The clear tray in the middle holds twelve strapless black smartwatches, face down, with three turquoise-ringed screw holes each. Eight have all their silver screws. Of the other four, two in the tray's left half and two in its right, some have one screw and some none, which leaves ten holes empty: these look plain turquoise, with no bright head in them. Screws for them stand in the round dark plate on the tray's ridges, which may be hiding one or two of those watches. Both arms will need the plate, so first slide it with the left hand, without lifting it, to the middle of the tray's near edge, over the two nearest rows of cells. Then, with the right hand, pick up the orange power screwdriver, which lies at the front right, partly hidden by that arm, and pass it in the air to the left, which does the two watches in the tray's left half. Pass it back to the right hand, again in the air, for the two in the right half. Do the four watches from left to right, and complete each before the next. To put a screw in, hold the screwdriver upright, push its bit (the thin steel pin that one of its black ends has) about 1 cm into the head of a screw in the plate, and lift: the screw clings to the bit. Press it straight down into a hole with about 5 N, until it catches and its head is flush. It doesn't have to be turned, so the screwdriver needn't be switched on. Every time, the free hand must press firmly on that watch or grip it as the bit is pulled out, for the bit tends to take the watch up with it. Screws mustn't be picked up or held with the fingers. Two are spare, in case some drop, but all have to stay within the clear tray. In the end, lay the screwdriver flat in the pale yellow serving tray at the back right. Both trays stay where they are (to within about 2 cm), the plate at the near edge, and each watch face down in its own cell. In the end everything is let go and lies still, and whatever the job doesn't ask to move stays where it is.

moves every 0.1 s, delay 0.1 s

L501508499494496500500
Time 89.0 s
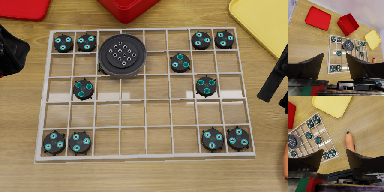C565 R564641318515575565590517459085 L438622330512545588594467504085

L501516498488492501500
L513521502481492502500
L526518507478494502500
L522504509485495501500
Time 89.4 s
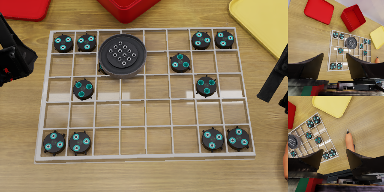C565 R564641318515575565590517459085 L441629330509558581595470511085

L523504509485494502500
L524506507483494503500
L522503507486495503500
L526505510484496503500
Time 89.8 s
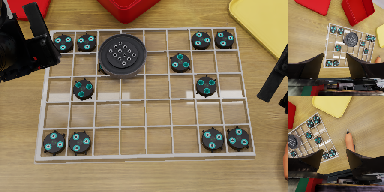C565 R564641318515575565590517459085 L451633333507572569596476516085

L525506510483495503500
L523501511487495503500
L527504513487496503500
L526506512486496504500
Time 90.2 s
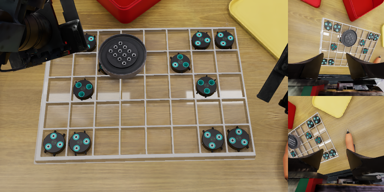C565 R564641318515575565590517459085 L460636337504582557596481520085

L524502514488496503500
L529507513484496504500
L529512506479495505500
L522507503482496505500
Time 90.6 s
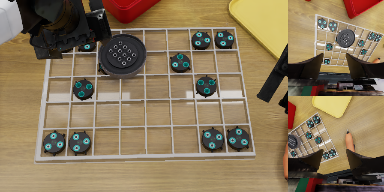C565 R564641318515575565590517459085 L470639344500590544596488524085

L523511502482496504500
L522513498481496504500
L519506500485497503500
L520512507490498502500
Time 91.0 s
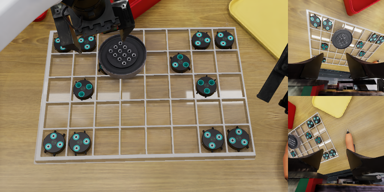C565 R564641318515575565590517459085 L478643349496595532596494527085

L515514505493498502500
L512509507496498501500
L513511510498499499500
L510511508499499499500
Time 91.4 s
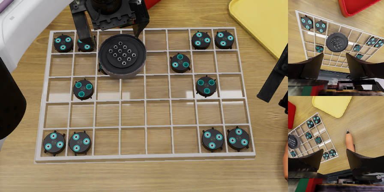C565 R564641318515575565590517459085 L483648353495596527596497528085

L510510508
L508506506
L506505503
L505505501
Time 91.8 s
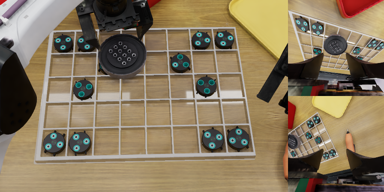C565 R564641318515575565590517459085 L484653355495597525596498528085

L504506499500499500500
L502508497
L502506496
L501508494
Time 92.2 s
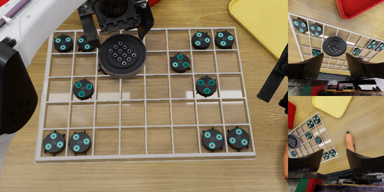C565 R564641318515575565590517459085 L485654355495596526596497528085

L500508493498499501500
L501505494
L502498497
L503497497
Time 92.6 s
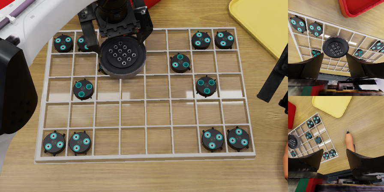C565 R564641318515575565590517459085 L484658354494597524596499529085

L502496496
L502496496
L502497496
L502496496
L501496497
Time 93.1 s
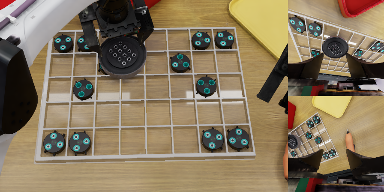C565 R564641318515575565590517459085 L485658354494597524596499529085

L500496497
L498497498
L498497499
L498497499
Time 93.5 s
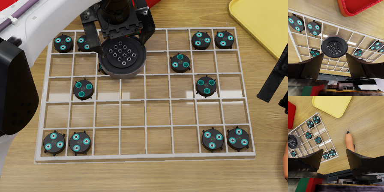C565 R564641318515575565590517459085 L485658354494597524596499529085

L499496500
L499496501
L499495501
L499496501
L499496501
L499498501
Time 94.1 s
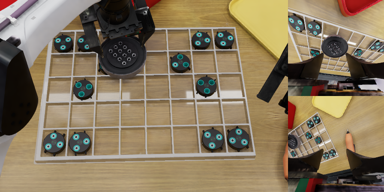C565 R564641318515575565590517459085 L485658354494597524596498529085

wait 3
L501502503
L503504506502500499500
L502510506
L502515505
L500520502500500500500
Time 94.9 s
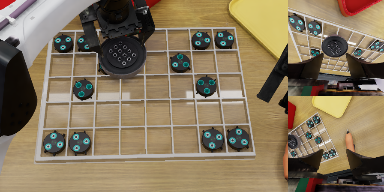C565 R564641318515575565590517459085 L485658354494597524596498529085

L499520501500500501500
L500516502500500500500
L500516502
L501514500500500500500
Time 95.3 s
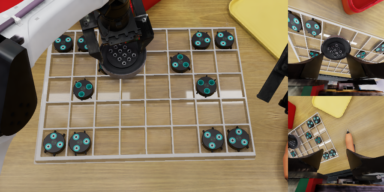C565 R564641318515575565590517459085 L484663353493597522596500529085

L502513498499500500500
L504510495
L506508491
L508508486
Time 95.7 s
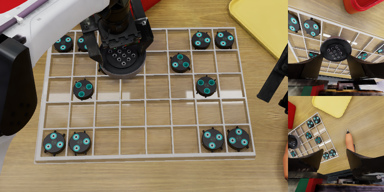C565 R564641318515575565590517459085 L484665352493597522596500529085

L511506481500499500500
L512506475
L512506472
L514506469
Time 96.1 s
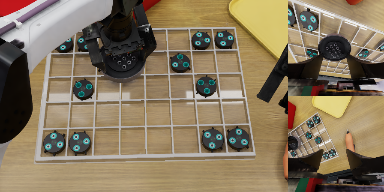C565 R564641318515575565590517459085 L486665346493597523596500530085

L515506468
R499501498499499500500 L515506466
R499502497498498500500 L515506464500498499500
R499506491494496500500 L515506464
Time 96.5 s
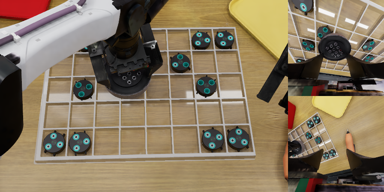C565 R564641317515575564590517459085 L489665337493597523596500529084

R499510485490493500500 L515506463
R502514479484491500500 L515506464
R507516475480491501500 L514506464
R511517473477491501500 L514506463499498500500
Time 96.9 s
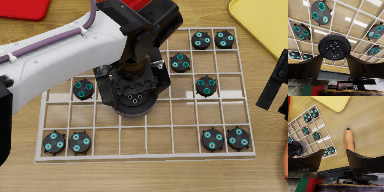C565 R564645313511581558592514463085 L493664325494597523596500529084

R512514473477490501500 L513506464
R510511474477489502500 L512506467
R510509475477489502500 L510506469499499501500
R510509476478490503500 L507506476
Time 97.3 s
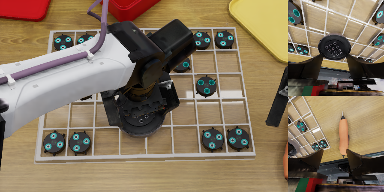C565 R568652305508593537594506465085 L497664315494597523596499529084

R509508478480490503500 L505506482
R507504482484492503500 L502506487499499501500
R506502487487493502495 L500505492
R505500491490495502495 L499504494
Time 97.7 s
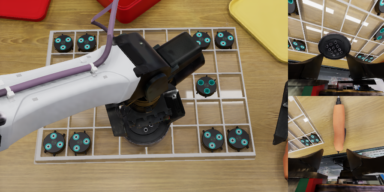C565 R571657298504599517595501470085 L499664310495597523596498529084

R505500493491496502500 L500504496500500501500
R504499494492497502500 L500503496
R504498495493497501500 L500503496
R503498496494498501500 L500502497
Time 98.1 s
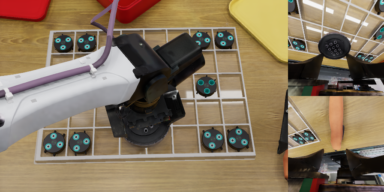C565 R573660295503600507596499473081 L499663310495597523596498529084

R504498497494499501500 L500502498500499501500
R503498498495499501500 L499502499
R502496499497499501500 L499502499
R501494501 L499502498
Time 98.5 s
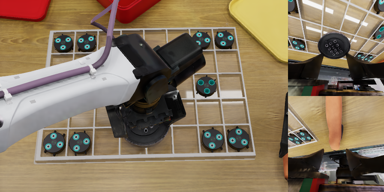C565 R574661293502600502597498474081 L499663310495597524596498529084

R500493502 L499502498
R500493502 L499502499
R500493502 L499502499
R500494501 L499502499
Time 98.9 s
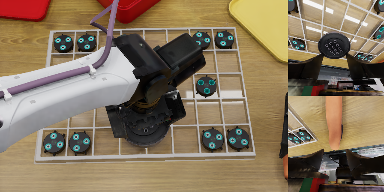C565 R574661293502600501597498475081 L499663310495597524596498529084

R500496500 L500502499
R500499499 L500502499
L500502500
L499502500
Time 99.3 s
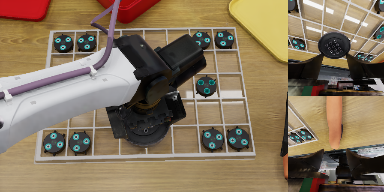C565 R574660294501600501597499475081 L499663309495597524596498530084

L499502500
L499502500
L499502500
L499502500
L499502500
L499502500
L499502500
L499502500
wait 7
R499505504502501500500 L498501499
R499510508504501501500 L497500499499501501500
R499519505503502501500 L495498499499501502500
R499529499 L492495499498501503500
R498534493 L491487497497501503500
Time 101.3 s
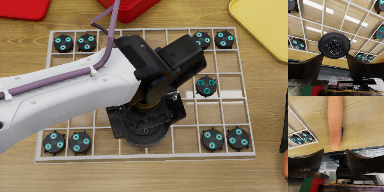C565 R574663295501600504597500474081 L499663309494597524596498530084

R498533493 L491479496497501504500
R498529495499501500500 L497466499498504501500
R498526495 L506456505501507496500
R498521494498501500500 L510454508502512492500
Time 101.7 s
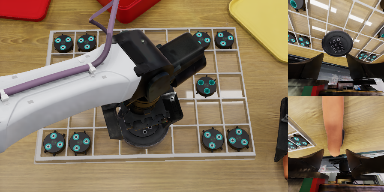C565 R574670293501600502597499474081 L497660308491597521596503529084

R498517493 L510456508501517489500
R498511495499501500468 L505461506500522486500
R498509494499501500468 L501463505499525484500
R498507494499501500460 L500466505500528483500
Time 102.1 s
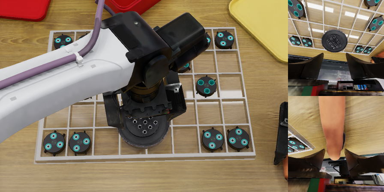C565 R574673293501600501597500474051 L497651310500598520599497513084

R499507493498501500460 L500471504500529483500
R499507493498501500460 L501476505501530483500
R499507493498501500460 L503478507502530483500
R499507491497501500460 L504477509505530482500
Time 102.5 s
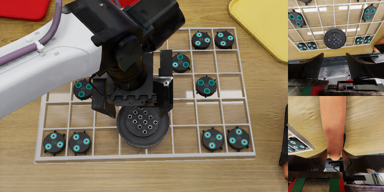C565 R574673293501600501597500474050 L495646311513598516599488494084

R499506489496501500490 L505475509508530481500
R499502485495501500490 L505474507511530480500
R499499481493501500490 L505473506512530480500
R499488480493501500490 L506473506513531480500
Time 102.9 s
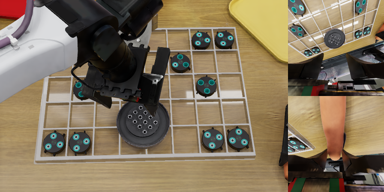C565 R574673293501600501597500474050 L492643312527595513593478471084

R499478482493501500490 L506473507514531480500
R495466482493501503490 L506475509515530480500
R492456488496502505490 L506474510516529481500
R483450499499502510490 L507473511518528481500
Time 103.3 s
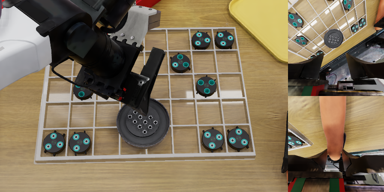C565 R573670289500600495597499474050 L490640313541590511580470448084

R475449503500503515490 L508472511519527481500
R476459500499502514490 L508475509517522484500
R472461499498503517490 L508475508517520484500
R469460499497503519490 L508475507518520484500
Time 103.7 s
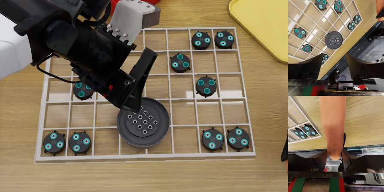C565 R569659292490599496596509472050 L489637315552585511565469430084

R469460502498503519490 L507477506517518485500
R466458508500503521490 L507475506518519485500
R463458509500503523490 L508474507519519484500
R464461508499503522490 L508475506518519485500
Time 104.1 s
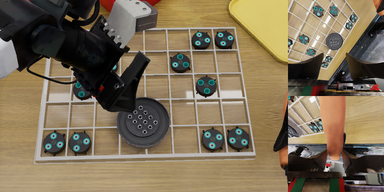C565 R561649294473596497592525470050 L488635315561579511551473418084

R460461511500503524490 L507474507519519484500
R455462513500503526490 L507473507520520484500
R458466511500502524490 L507474507518518485500
R453467512500502526490 L507473508520519485500
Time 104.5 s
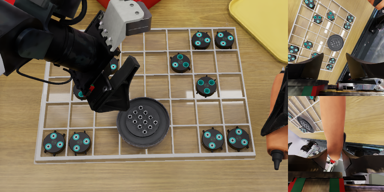C565 R553643298459591499586539467050 L487634316567574511539478411084

R450468513500502527490 L508472509522519485500
R454470513501502525490 L507474508520517486500
R451468516502502527490 L507475507522517485500
R450466519503502529490 L507475507524518485500
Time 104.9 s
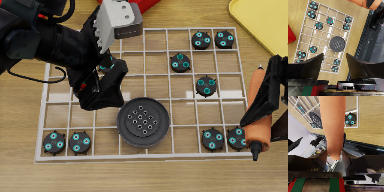C565 R542639300444583496578551464050 L487632318573567511527486405084

R454467518503502527490 L507477506522516486500
R451465519503501528490 L507475506524517486500
R450463519503502530490 L508475506525517486500
R454464517503501528490 L507476504523516487500
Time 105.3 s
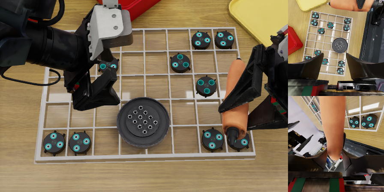C565 R532635305431572499567564462050 L486631319578561511515498401084

R451464515503500530490 L506476504525517486500
R449466512501499531490 L506475505527518486500
R458470507501498526490 L506477504523516487500
R457465508502497528490 L507476504524516487500
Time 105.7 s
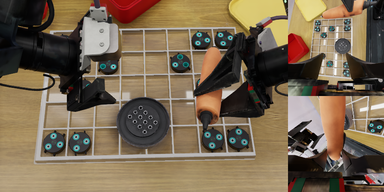C565 R520632310419558502553575460050 L485631320583554511505513401084

R457458511504498530490 L507475504525516487500
R460459510505497529490 L506476503523515488500
R458458505504496530490 L505475504525515488500
R460457503505495530490 L505474505525515488500
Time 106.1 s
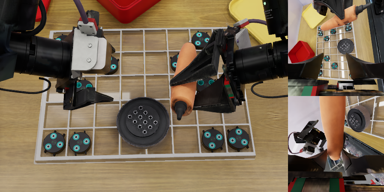C565 R509629313410544504538582458050 L485631321587548510496527404084

R464458501505495528490 L504476504524514488500
R470465497505493524490 L505476503525514488496
R477470496505493519490 L506476502525513488500
R483475493505493516490 L506475501524513489500
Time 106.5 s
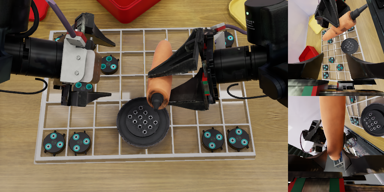C565 R500626315404528504523586454050 L484630323590542510491541409083

R487478491505493513490 L506475501521511490500
R491479491507493511490 L506475502525512489500
R493477492508493510490 L505477500528514489500
R495477492509494509490 L504477500532515488500
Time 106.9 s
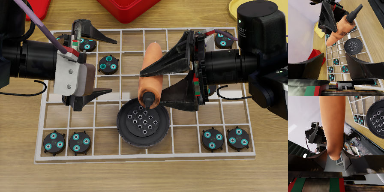C565 R497626315403523503518585451050 L485630324593536509487554417081

R496478491509494508490 L504475501534516488500
R497480491509494507490 L505474500535516488500
R497480491509494507490 L505474499536517488500
R497480491509494507490 L504479499532515489495
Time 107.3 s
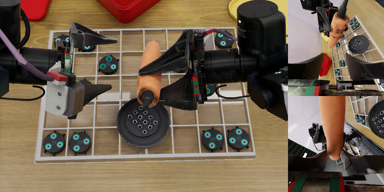C565 R496625315402521503517586452050 L485629325596527507484574435081

R498481492508494506490 L503483499529514490495
R499484494507496505490 L503486499522511491500
R500487498506498504490 L502489498516510493500
R500489500505500503490 L502490498513508494500
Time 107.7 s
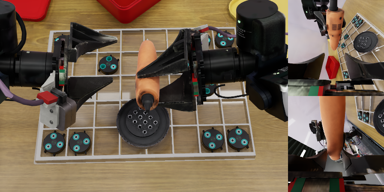C565 R495623313402517499516588455050 L485628326598522505484585450077

R500492501504500501490 L501490497510507495500
R500494501 L502491497508506495500
R500497501 L501491496506506496500
R499500502 L501491496505506496500
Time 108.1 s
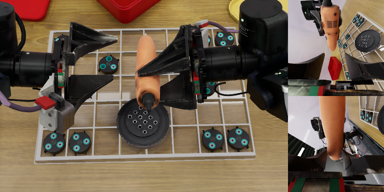C565 R495621312401515499514590459050 L485628326598520504484588455077

R499501502 L501491496504505496500
R499501502 L501491496504505496500
R499500503 L502491497503504497500
R499500503 L501494497502503498500
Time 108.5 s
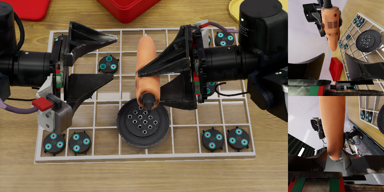C565 R495621312401516498515590459050 L485627326598518502485589457077

R499500502 L501496498
R500502502 L500497500
R500502501 L500498501
R500502501 L500499502
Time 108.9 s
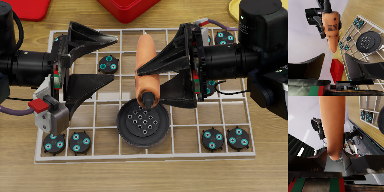C565 R495620312401516498515590459050 L485626325599516499485590459077

R500502501 L500499502
R500502501 L500499502
R500502501
R500502501
R500502501
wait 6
L504496507502497500500
L509494511502495499500
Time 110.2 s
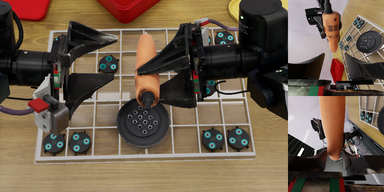C565 R495620313401516499515590459050 L485626325599516500485590459077

L521496510502496499500
L530499506
L528501501
L525500501498500499500
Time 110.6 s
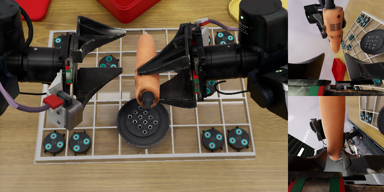C565 R495620313401516499515590459050 L490626328599516503486591461077

L520499502
L521499500
L518499498
L515499498499500499491
